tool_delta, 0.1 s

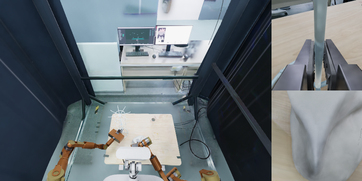R 0 1312 457, -9 94 33, 96 -1 26, 84. L -184 1375 652, 52 31 80, 84 1 -55, 6. Camera 1450, -1 73 68, 100 2 0

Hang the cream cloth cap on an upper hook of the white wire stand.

R498500513500500500501 L498500499497501501494
